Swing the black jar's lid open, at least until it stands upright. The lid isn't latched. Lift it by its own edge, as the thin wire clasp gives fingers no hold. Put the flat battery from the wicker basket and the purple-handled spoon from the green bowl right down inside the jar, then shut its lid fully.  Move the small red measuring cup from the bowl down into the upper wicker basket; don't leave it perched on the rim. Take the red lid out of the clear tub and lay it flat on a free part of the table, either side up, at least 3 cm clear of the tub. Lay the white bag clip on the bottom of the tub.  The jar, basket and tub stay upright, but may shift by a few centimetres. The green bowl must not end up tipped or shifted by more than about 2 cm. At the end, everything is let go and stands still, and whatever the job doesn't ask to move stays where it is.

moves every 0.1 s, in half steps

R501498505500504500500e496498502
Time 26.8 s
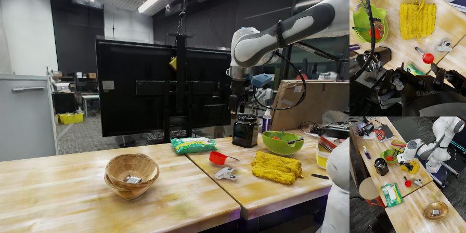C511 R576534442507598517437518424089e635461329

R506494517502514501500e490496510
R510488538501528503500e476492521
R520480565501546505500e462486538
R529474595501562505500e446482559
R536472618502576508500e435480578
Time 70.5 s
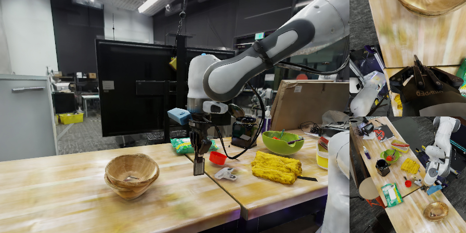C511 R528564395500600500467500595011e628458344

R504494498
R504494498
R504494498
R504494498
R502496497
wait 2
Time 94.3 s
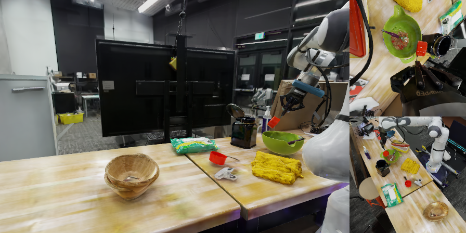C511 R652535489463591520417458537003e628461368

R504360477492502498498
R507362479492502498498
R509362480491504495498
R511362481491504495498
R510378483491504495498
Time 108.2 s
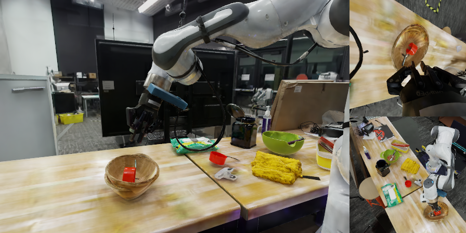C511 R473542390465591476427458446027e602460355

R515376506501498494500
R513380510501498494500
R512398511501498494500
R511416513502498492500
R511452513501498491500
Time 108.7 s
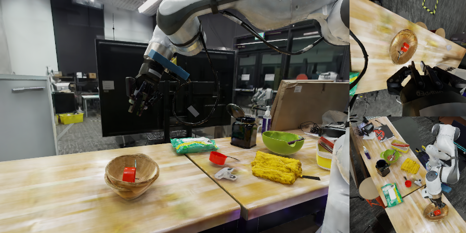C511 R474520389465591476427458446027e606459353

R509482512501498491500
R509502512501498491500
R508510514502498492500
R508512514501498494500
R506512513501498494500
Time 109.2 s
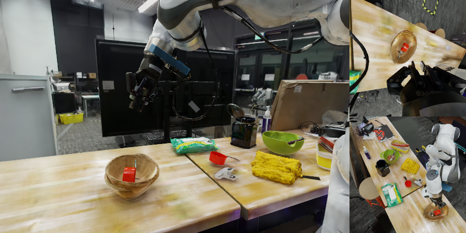C511 R474518389466591476427459446027e605459353

R505508512
R500506507
hold
hold
hold
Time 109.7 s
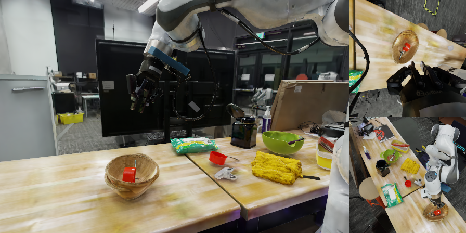C511 R475519391468592476426460446027e604460354

hold
hold
hold
hold
hold
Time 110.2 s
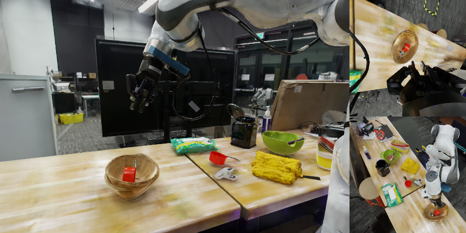C511 R474519391468592476426460445027e604460354

R506500513500504500500e503500499
R523500545499516497500e506498501
R550500593497534494500e514498503
R585498645492556491500e524496502
R629496689489578487500e534494501
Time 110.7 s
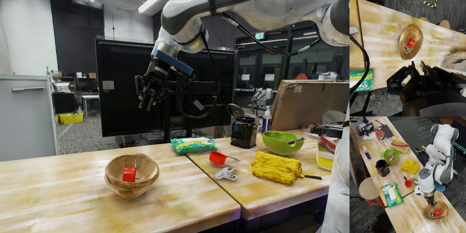C511 R481519406467593480416462461027e605460355

R674496720485596487500e544494495
R638496653487572490500e536494489
R669500652485584489500e540492482
R708502656484602488500e545492473
R772504677479626488500e550492464
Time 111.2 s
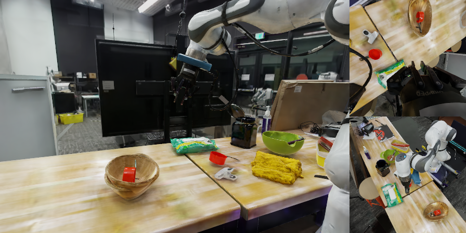C511 R514518446467594492407469518027e611459357

R716502622483594493500e540494466
R746502606481602494500e537494459
R773504590478616494500e534494453
R708506555483592497500e527496458
R747504545482602499500e523496451
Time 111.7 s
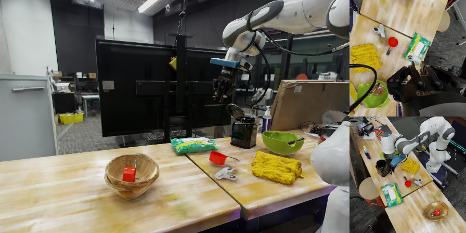C511 R560518470470595502435478572027e616458354

R775506524479616500500e517496445
R709506505484590500500e512498451
R734504486484598504500e509498448
R744504465483608506500e502500444
R767506445483618506500e497500441
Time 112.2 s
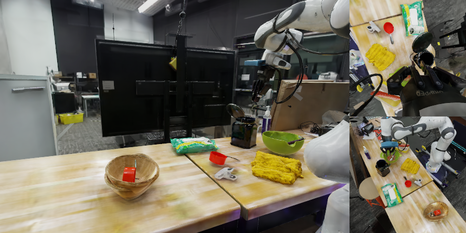C511 R613517475475596510501489599027e619458348

R762506424483616506500e492502442
R725506413486606508500e487502446
R674506410488590509500e484502452
R621508422491572508500e483502458
R570508443494550506500e485502466
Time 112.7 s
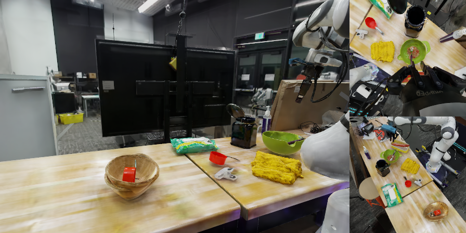C511 R653517463480597515555498583027e618458343

R525508464498528503500e488502472
R501508478501514503500
R490508485501508503500
R491508488
R491508488
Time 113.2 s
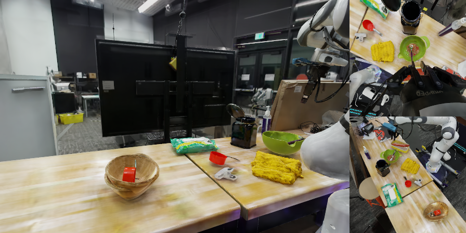C511 R658517460481597516564500576027e617458341

R493508489
R493506492
R496502495
hold
R498500503
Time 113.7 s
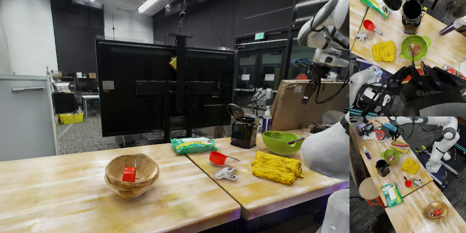C511 R657518458481597516565500576027e616458340

R499500506
R499500506
R499500506
R500500504
R498500503
R498500503
R498500503
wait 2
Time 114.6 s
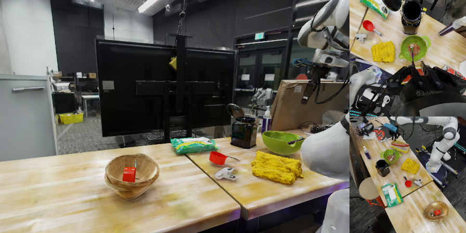C511 R657518458481597517565500576027e616458339

hold
hold
hold
R500530504
R500558507
R499568506
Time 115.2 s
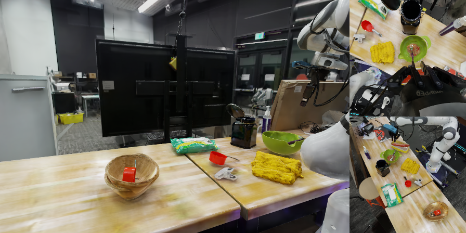C511 R657522459480597517566500575027e616458340

R498582503500496500500
R496588502
R495594501501494498500
R496574500501494498500
R496574500501494498500
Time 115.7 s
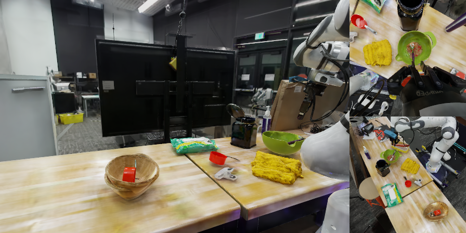C511 R656538461480597516567501575027e618458342

R495576501501492498500
R495588501501492498500
R495572501501492498500
R495574501501494498500
R495570501501494498500
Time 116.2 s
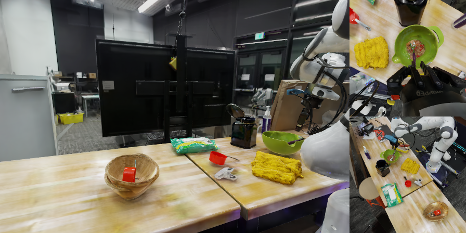C511 R656553461480597516566501575027e619458346

R496566500501494498500
R496560500501494498500
R496546500503492499500
R495536501503492499500
R492530502503492499500
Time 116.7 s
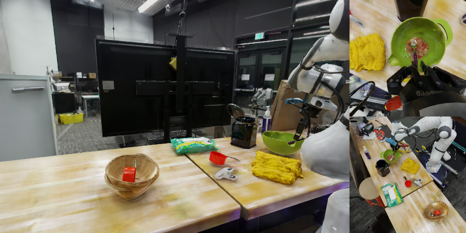C511 R656563461479597516566502575027e621458349

R492524502502494497500
R492522502502494497500
R492520502501494498500
R492520502501494498500
R494520503501494498500
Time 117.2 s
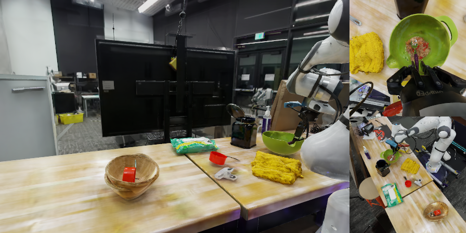C511 R655567462480597516566501575027e621458351

R494516503501494498500
R494512503503494499500
R495506501503494499500
R496502500503492499500
R496500500501492498500
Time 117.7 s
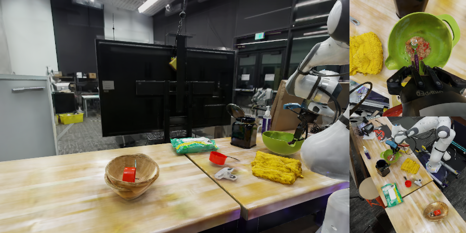C511 R655569462480597516566501575027e622458352

R496500500501492498500
hold
hold
hold
R504500498
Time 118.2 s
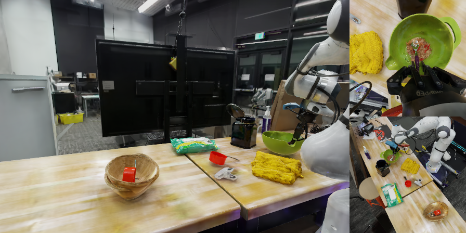C511 R654569462480597516564501577027e622458352

R504500498
hold
hold
hold
hold
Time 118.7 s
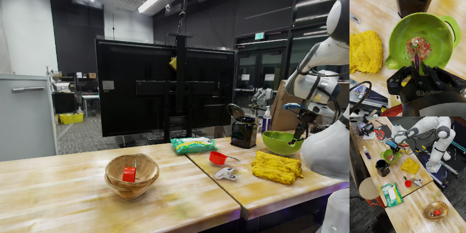C511 R654569462480597516564500577027e621458352

R500500500500500500474
R500500500500502500474
R500500500500502500477
R500500500500500500486
R500498500500500500487
R500498500500500500487
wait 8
R500468500
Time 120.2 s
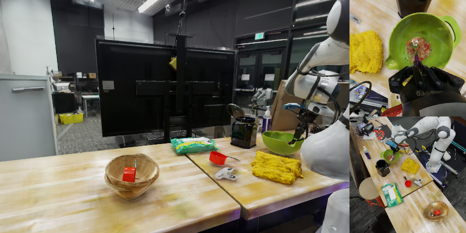C511 R654569462480597516564500577014e621458351

R500436500
R501396498
R500366496
R503352495
R505350491495502497490
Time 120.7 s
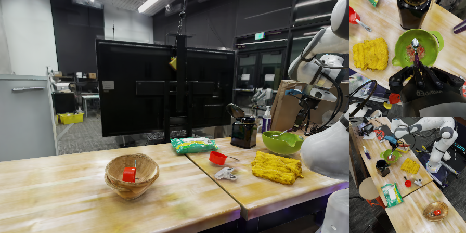C511 R653549463478596519563499578014e618458345

R508370491495502497490
R509388492493504496490
R513432494492504498490
R515466495490504497490
R515492495490502497490
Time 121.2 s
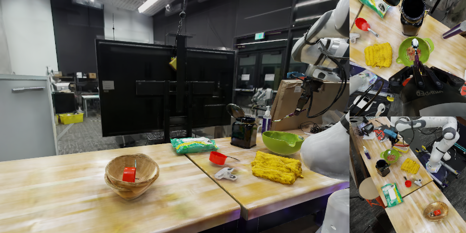C511 R653532463479596520563498577014e616458340

R515502495490502497490
R514502496492502498490
R514502496492502498490
R512500500494502499490
R508500502
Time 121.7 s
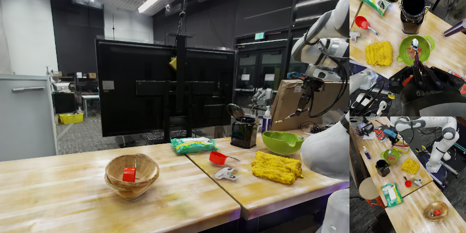C511 R654533462480596517564499577014e617458341

R505500503
hold
hold
hold
hold
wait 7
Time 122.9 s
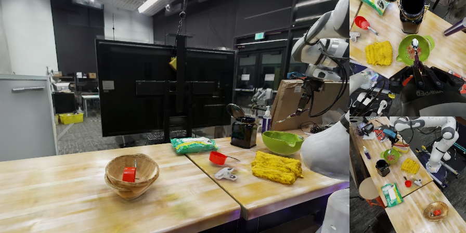C511 R654533462480597516564500577014e617458342

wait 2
R498498499500498500490e498500499
R494496506502490497490e502500501
R491492516504480493490e503500506
R485486526506466490490e506500513
R482480540509452484490e511498520
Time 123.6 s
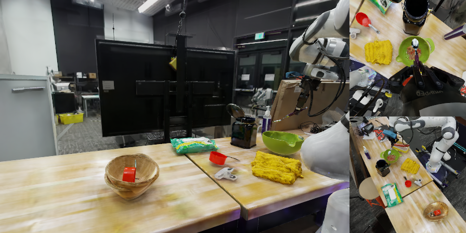C511 R652531464481597516556497583014e618458342

R476478553511440481490e515498530
R472476565512428479490e518498540
R468476576513420477490e520500550
R465474586514412476490e520500558
R459474592513406473490e517500563
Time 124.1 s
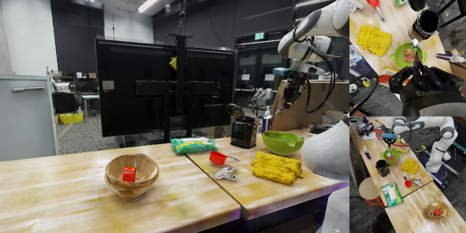C511 R645526472486598517517486597014e619458345

R451472597515402470490e515502566
R443470599515398470490e512504567
R435468601516396468490e510506568
R431466601516396468490e506506570
R429468600514398467490e501508570
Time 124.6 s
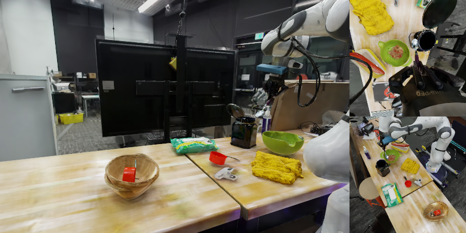C511 R630518487494598520447480582014e621458354

R428468597514400467490e498510568
R426470593513404469490e496510567
R423472590513410469490e493512565
R423474582512416470490e491512560
R427478576510422474490e490512554
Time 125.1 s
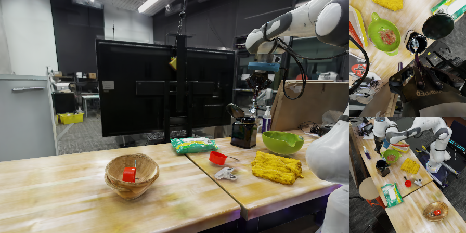C511 R616512499500597525408490538014e620459362

R434480566511432476490e490512550
R446484559509442480490e491510543
R458488550507454483490e493510537
R472494541507468488490e494508531
R483498534505480491490e497506526
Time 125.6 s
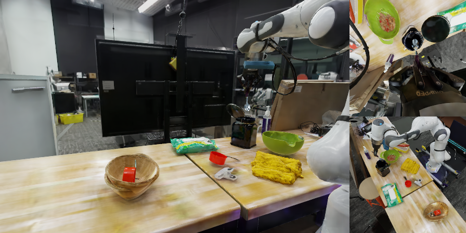C511 R607509504501596529401498511014e618460366

R490502529503486495490
R495504525504490498490
R496504523504492498490
R496504523503494499490
R496504523503494499490
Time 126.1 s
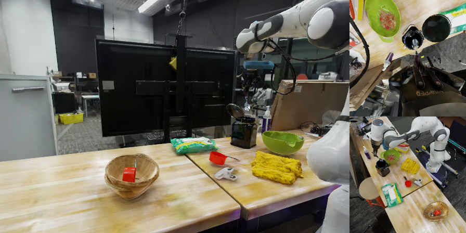C511 R606508506502595530400500507014e618460367

R497504521
R498504515
R499502509
hold
hold
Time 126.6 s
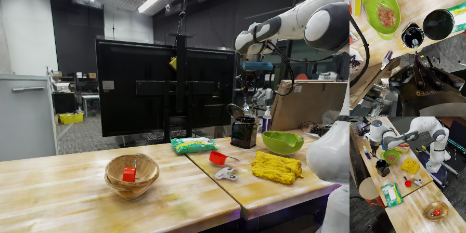C511 R606509509501595531400500505014e618461369

R500498496
R500498496
R500500496
R500500496
R500500496
R500500496
R500500496
R500500496
R500500496
R500500496
R500500496
R500500496
R500500496
R500502496
R500502496
R500504496
R500504496
R501532491
R502560485
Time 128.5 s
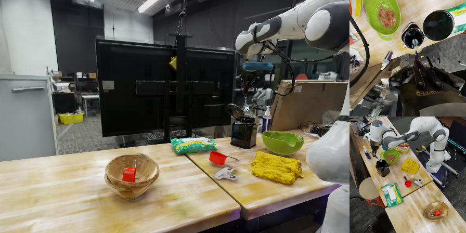C511 R606511508501595530400500505014e618461369

R502556489
R500568484
R500572479
R499556481
R499562478
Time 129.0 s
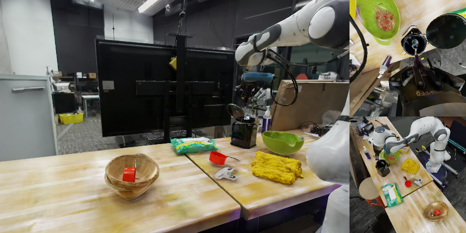C511 R606523505502596529400500505014e618460366

R498568476
R498552483
R497562485500502500490
R498566487497502501490
R497552494
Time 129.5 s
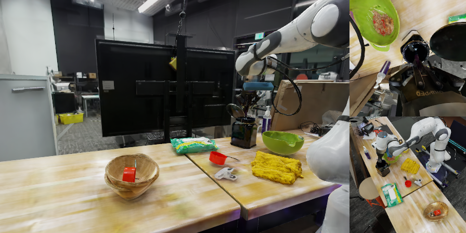C511 R606536501502596527400501504014e618460364

R498552499495502501490
R497550505495502501490
R496550511495502501490
R497546514495502501490
R496540516
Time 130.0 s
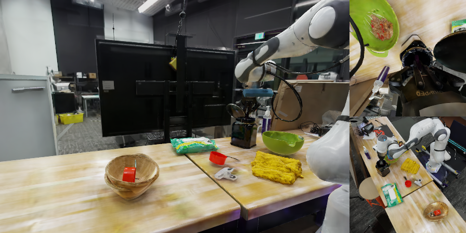C511 R606545499502597522400501504014e618460366

R496532516
R496528516
R496524516
R497524514
R497524514
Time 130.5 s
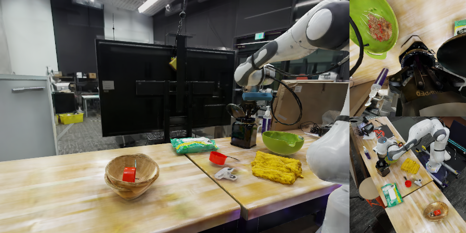C511 R606550499502598521400501504014e618461368

R497520514
R497514514
R497510514
R497506514
R497504514
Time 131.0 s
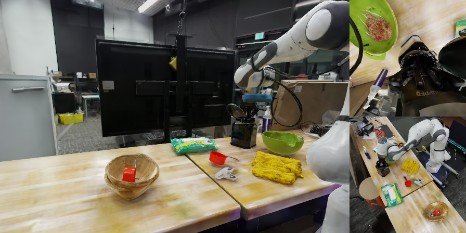C511 R606551499502598522400501504014e618461369

R497504514
R498502511
R498500508
R499498506
R500496504
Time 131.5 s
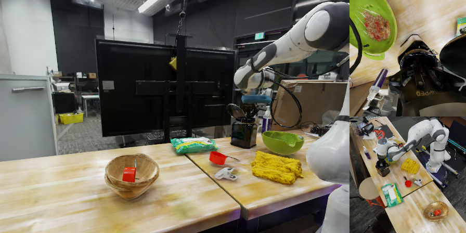C511 R606552500502597522400500505014e618461369

R500496504
R498496503
hold
hold
hold
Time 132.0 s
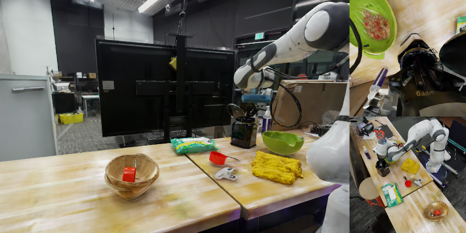C511 R606552501501597523400500505014e618461370

hold
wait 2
R499500497497500501514
R499500497497500501514
R499500497497500501514
R499500497499500502506
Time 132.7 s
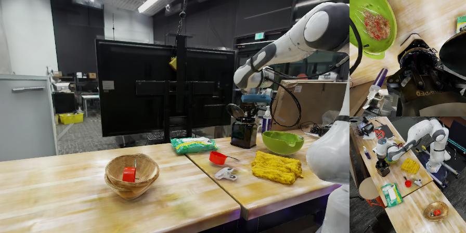C511 R606552501501597522400500505028e618461370

hold
hold
hold
hold
hold
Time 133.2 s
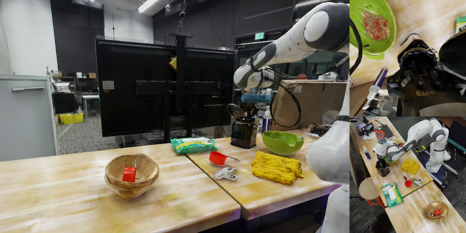C511 R606552501501598522400500505028e618461370

hold
hold
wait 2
R503470499
R503438499498498499500
R493404492490492497500
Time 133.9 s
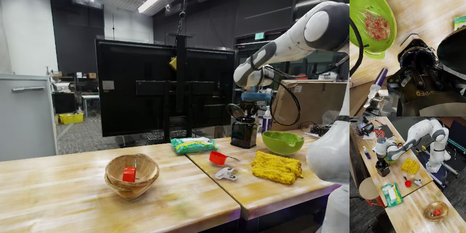C511 R606548500501598521400500505028e618461370

R482380483485484498500
R463386472483470497500
R450404467486462497500
R441424462489456496500
R439436458489452496500
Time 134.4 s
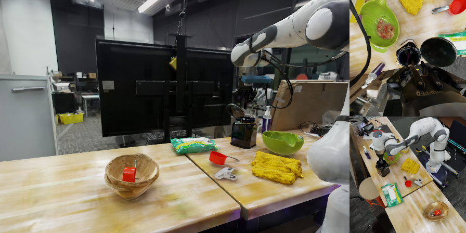C511 R599531495500599512401501488028e617461368

R440438456489452496500
R443434458489452496500
R445432459489452496500
R445432459489452498500
R450440467491456499500
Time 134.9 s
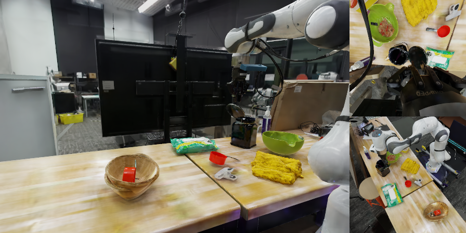C511 R587518485500600502411501455028e615461367

R458450473491462499500
R475468488496476500500
R488484500498488499500
R495496509
R498500511
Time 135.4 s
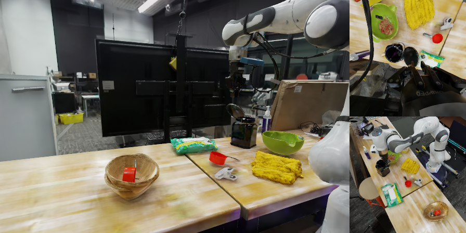C511 R583513481500600499417499444028e615461367

R498500511
R499498509
R500498507
R501498505
R502498504
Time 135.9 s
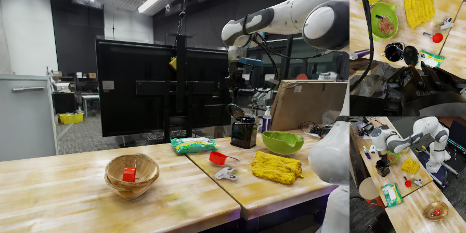C511 R582513482499600499417499444028e614461369

R503500502
R504500500
R504500500
R504500500
hold
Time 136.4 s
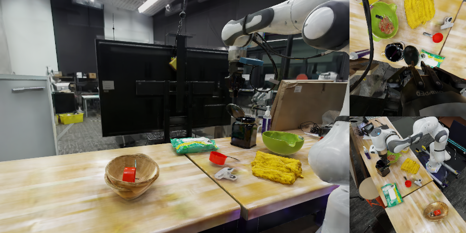C511 R582513482499600499417499444028e614461369

hold
hold
R503500499501500498539
R503500499501500498539
R501500498500500500536
R501500498500500500527
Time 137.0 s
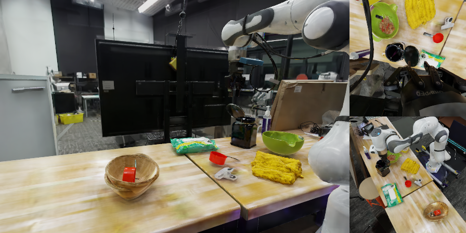C511 R582513483500600499417500444054e614461369

R501500498500500500517
R501500498500500500508
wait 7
R501526498
R504550498
R503572499
